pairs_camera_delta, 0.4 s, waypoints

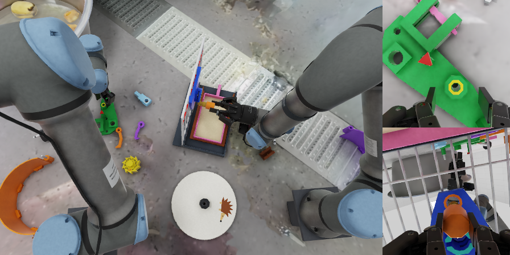R 88 -84 923, -97 -24 4, -23 84 -50, 31. L -388 -116 1011, -18 53 83, -81 -56 18, 53. Camera 973, 3 -34 -94

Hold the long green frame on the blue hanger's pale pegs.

R: position x=+0 y=+0 z=+0 grip=-30 | L: position x=-5 y=+13 z=+20 rotation rx=-0.1 ry=-0.1 rz=+0.0 grip=-1
